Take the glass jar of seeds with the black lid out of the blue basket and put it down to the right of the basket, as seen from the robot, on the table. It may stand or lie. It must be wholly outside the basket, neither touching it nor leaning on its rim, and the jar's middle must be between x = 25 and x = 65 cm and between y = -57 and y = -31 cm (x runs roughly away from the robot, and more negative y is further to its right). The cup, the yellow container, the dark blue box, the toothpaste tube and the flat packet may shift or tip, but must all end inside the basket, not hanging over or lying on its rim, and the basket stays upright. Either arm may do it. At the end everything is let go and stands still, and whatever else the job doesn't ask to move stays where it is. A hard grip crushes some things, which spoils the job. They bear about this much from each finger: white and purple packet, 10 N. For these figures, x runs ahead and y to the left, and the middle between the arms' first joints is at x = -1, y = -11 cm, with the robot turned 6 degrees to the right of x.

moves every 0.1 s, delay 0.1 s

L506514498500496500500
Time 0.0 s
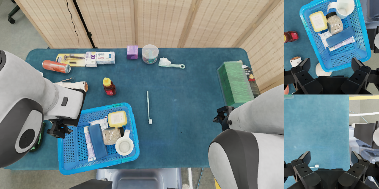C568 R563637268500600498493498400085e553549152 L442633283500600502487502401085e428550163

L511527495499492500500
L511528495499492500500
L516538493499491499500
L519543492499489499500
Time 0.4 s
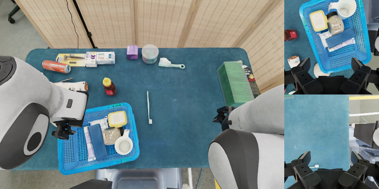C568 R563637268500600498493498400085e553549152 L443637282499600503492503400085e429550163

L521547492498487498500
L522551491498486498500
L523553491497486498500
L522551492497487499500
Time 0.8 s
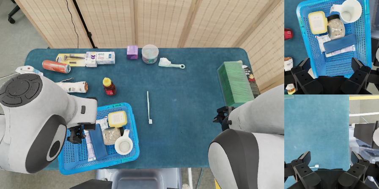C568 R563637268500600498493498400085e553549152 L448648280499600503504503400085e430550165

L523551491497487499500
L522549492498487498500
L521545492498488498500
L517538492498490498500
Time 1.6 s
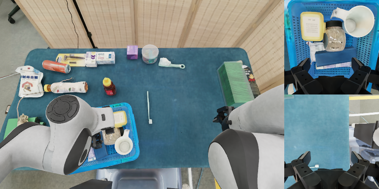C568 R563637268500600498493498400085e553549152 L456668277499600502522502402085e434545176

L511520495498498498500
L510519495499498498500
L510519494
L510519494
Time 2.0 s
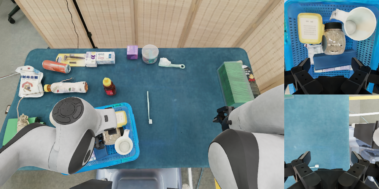C568 R563637268500600498493498400085e553549152 L457672276499600501523502403085e434544180

L509517494
L508514494
L507511495
L506510495
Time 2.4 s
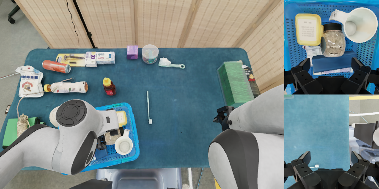C568 R563637268500600498493498400085e553549152 L458674276499600502523502403085e434544182

L506509495
L506509495
L505508496
L503506497
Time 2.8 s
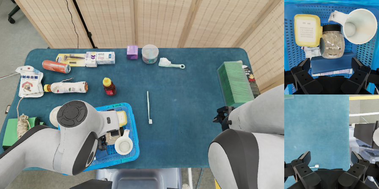C568 R563637268500600498493498400085e553549152 L459675275500600501524501403085e435544182

L502503499
hold
hold
L500498501
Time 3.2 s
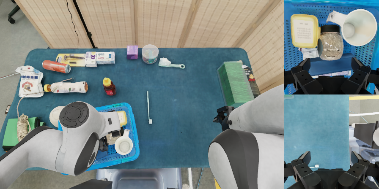C568 R563637268500600498493498400085e553549152 L460677275500600500524500403085e435543184

L500498501
L500498501
L500498501
L500498501
L500498501
L500498501
L500498501
L499513501
L499528501500499500500
L499541500
L498549497
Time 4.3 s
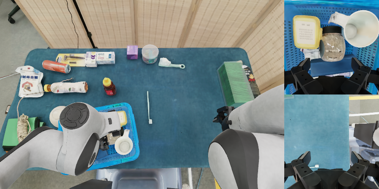C568 R563637268500600498493498400085e553549152 L460678276501600503524502403085e435543187

L497548496497499501500
L497538498497499501500
L496531499497500501500
L496524501
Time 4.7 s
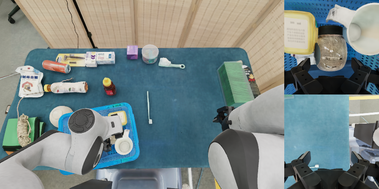C568 R563637268500600498493498400085e553549152 L460690275501600501526501403085e438542200

L496519502
L496517503
L496514504
L497514504
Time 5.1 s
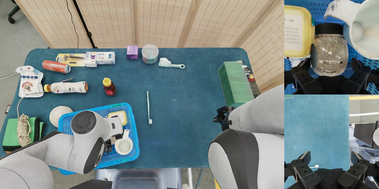C568 R563637268500600498493498400085e553549152 L460695274501600501526500404085e439543207

L497514503
L497515502
L497515502
L498513501
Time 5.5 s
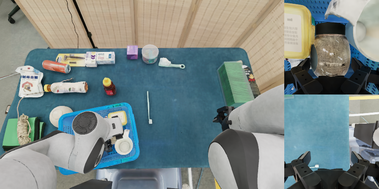C568 R563637268500600498493498400085e553549152 L460697275501600501526501404085e439543211

L498510501
L498507502
L498506502
L498505502
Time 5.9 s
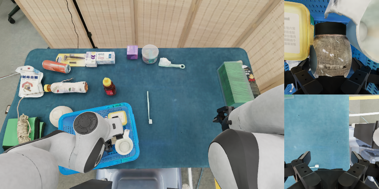C568 R563637268500600498493498400085e553549152 L460698275501600501527500404085e439543213

L497505501
L498505501
L498504501
L500503501
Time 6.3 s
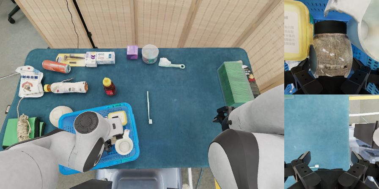C568 R563637268500600498493498400085e553549152 L459699275500600500525500403085e439544215

hold
hold
hold
hold
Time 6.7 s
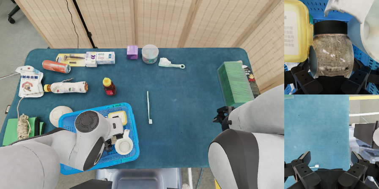C568 R563637268500600498493498400085e553549152 L459700275500600499525499403085e439544217

L499498500
L499498500
L499498500
L499498500
L499498500
L499498500
L499498500501500500460
L499498500501500500460
L499498500501500500460
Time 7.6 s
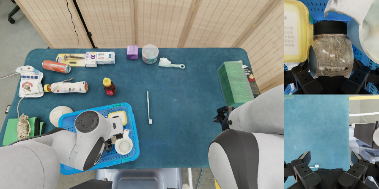C568 R563637268500600498493498400085e553549152 L460700275500600500525500403083e439544216

L499496498500500500460
L499496498500500500460
L499496498500500500460
L499496498
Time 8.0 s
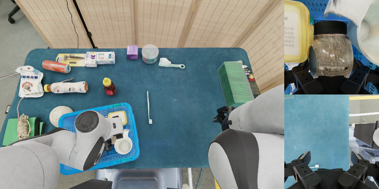C568 R563637268500600498493498400085e553549152 L460700275500600500525500403082e439544216

L499496498
L499496498
L499496498
L498487498
L498478498
L496460498
L495445497
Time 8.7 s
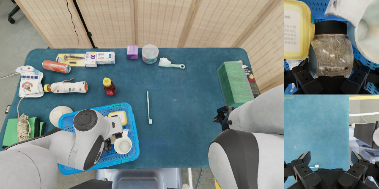C568 R563637268500600498493498400085e553549152 L459697275501600498526498403082e439543211

L493432498
L491424498503501500490
L493443499504500500490
L497465499503500499490
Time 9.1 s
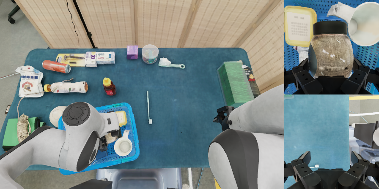C568 R563637268500600498493498400085e553549152 L457680274499600498526498403082e436543190

L500487499
L500502497
L500507497
L501507499
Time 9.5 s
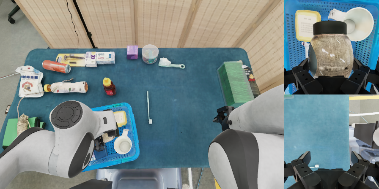C568 R563637268500600498493498400085e553549152 L456672274499600501526501403082e435545177

L502505501
L502504502
L502503503
L502502504
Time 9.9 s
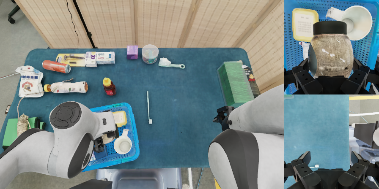C568 R563637268500600498493498400085e553549152 L456674273500600500526500403082e434545178

L502501503
L502500503
L501499503
L501498503
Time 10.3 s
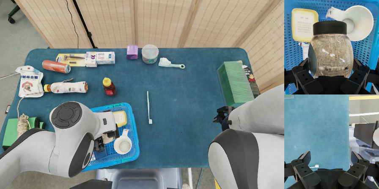C568 R563637268500600498493498400085e553549152 L456675273500600500526500403082e434544179

L501498502
L500498501
hold
hold
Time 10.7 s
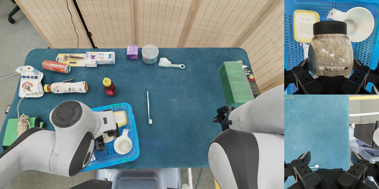C568 R563637268500600498493498400085e553549152 L457674274501600500526500403082e434544180

hold
L505482502
L511464505
L524462512
L534465516
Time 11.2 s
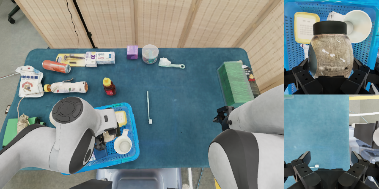C568 R563637268500600498493498400085e553549152 L458671275501600498525498403082e434544179

L540474517
L531485510
L533495511
L535501514
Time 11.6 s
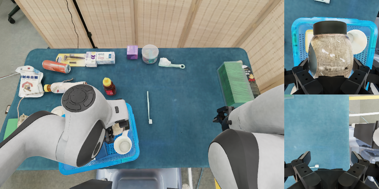C568 R563637268500600498493498400085e553549152 L469662281501600501524501403082e435544180

L541503518
L534504516
L537504519
L537504521
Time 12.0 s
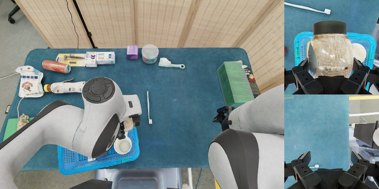C568 R563637268500600498493498400085e553549152 L479662284502600499524499403082e437543188

L541503524
L532502520501499502490
L532501522502499503490
L533501524502499504490
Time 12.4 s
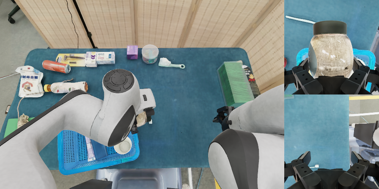C568 R563637268500600498493498400085e553549152 L491663289503600498525497403082e440542199

L537501526503499504490
L530500522502499503490
L532501522502499503490
L533501524502499503490
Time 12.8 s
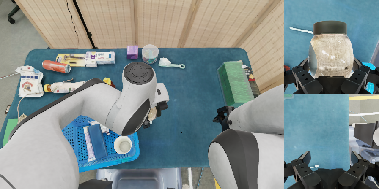C568 R563637268500600498493498400085e553549152 L501664294503600498525498403082e443543208

L537500526502499503490
L531500521502500503490
L533500521502500503490
L534500521501499504490
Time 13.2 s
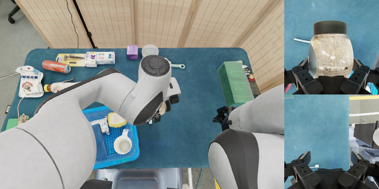C568 R563637268500600498493498400085e553549152 L511665300503600499525498403082e445545219

L538498523502499504490
L532497520502499503490
L534497522502499503490
L535497523502499503490
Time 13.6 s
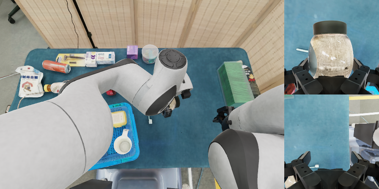C568 R563637268500600498493498400085e553549152 L522665305503600498525497403082e448549228

L539497525502499504490
L532496522502499503490
L533499523503499503490
L534502525503499503490
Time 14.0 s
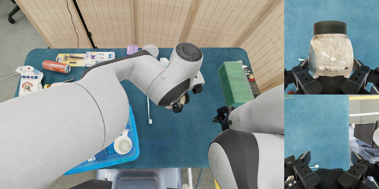C568 R563637268500600498493498400085e553549152 L533666310503600497525496403082e452554237

L537503528503499504490
L530501523503499504490
L530508523503499503490
L529515524504499503490
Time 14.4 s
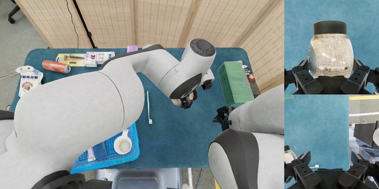C568 R563637268500600498493498400085e553549152 L543669314503600496525496403082e457560244

L530520525504499503490
L524515521504499503490
L520520518504499503490
L516525517504499503490
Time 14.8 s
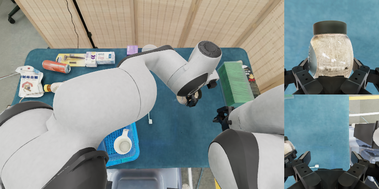C568 R563637268500600498493498400085e553549152 L551677318503600496524495403082e463568251

L514530517505499503490
L511521515505499502490
L509521513505499502490
L507517512506499501490
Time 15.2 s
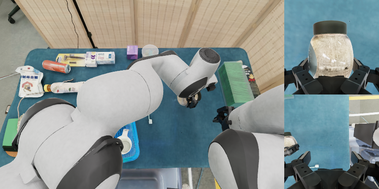C568 R563637268500600498493498400085e553549152 L553688320501600495524495403082e467576255

L505515512506499501490
L504508511506499501490
L504505510506499501490
L504502511506499501490
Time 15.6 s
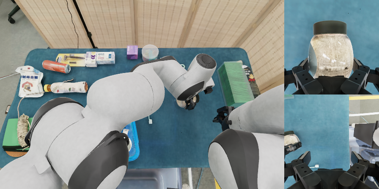C568 R563637268500600498493498400085e553549152 L554696320501600495525495403082e469580257

L504501510506499501490
L504500510506499502490
L504498510506499501490
L505497510506499501490
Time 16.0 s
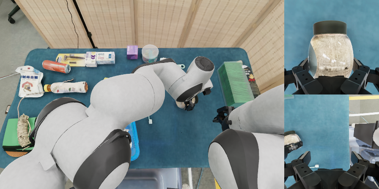C568 R563637268500600498493498400085e553549152 L554699320501600495525495403082e470582258

L505497510506499501490
L504498510506499501490
L504499510506500501490
L504499510505500501490
L504499510505499501490
L504499509505499501490
L503499509505499501490
L503499509505499501490
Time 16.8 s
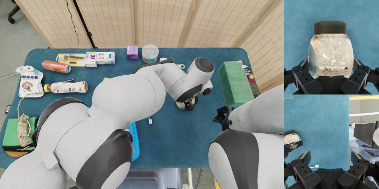C568 R563637268500600498493498400085e553549152 L554700321501600496525496403082e470583258

L503499508504500501490
L502499506503500501490
L501499504
L500499502
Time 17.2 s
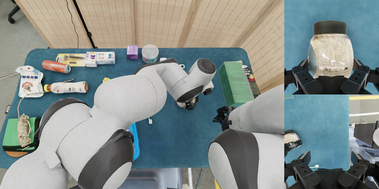C568 R563637268500600498493498400085e553549152 L555701323500600499526499403082e471583258

hold
hold
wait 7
L499499499500500500514
hold
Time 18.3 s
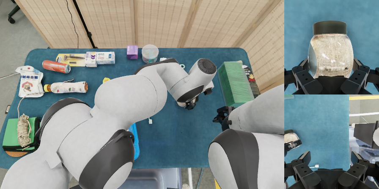C568 R563637268500600498493498400085e553549152 L555701323500600500526500403082e471584258

hold
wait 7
L500492499
L500486499
L500475499
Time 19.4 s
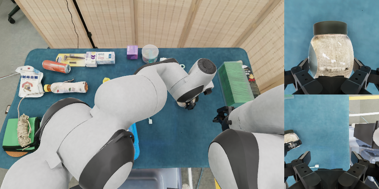C568 R563637268500600498493498400085e553549152 L555700323500600500526500403085e471583258

L499465498
L498452497
L498443495
L497440494
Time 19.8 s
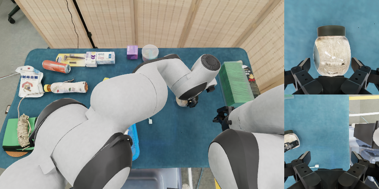C568 R563637268500600498493498400085e553549152 L556692325500600503525503403085e470580256

L498441492497500499500
L498459492496500499500
L498477491495500498500
L499492491495500498500
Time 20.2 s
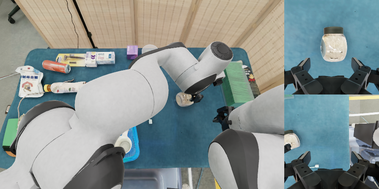C568 R563637268500600498493498400085e553549152 L555676325499600505526505404085e468573252

L499501491494501498500
L499502491494501498500
L499502491494501498500
L500502493496501499500
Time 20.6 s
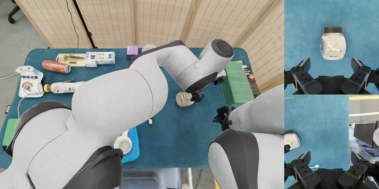C568 R563637268500600498493498400085e553549152 L555675324499600503526503404085e467572252

L500501496
L501500497
hold
hold
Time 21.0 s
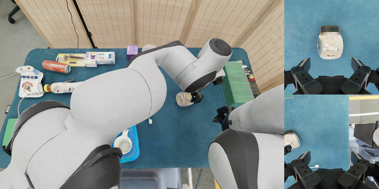C568 R563637268500600498493498400085e553549152 L555675323500600500526500403085e467572252

hold
hold
hold
hold
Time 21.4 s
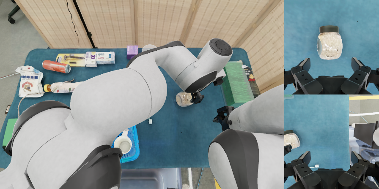C568 R563637268500600498493498400085e553549152 L555675323500600500526500403085e467572252

hold
hold
hold
hold
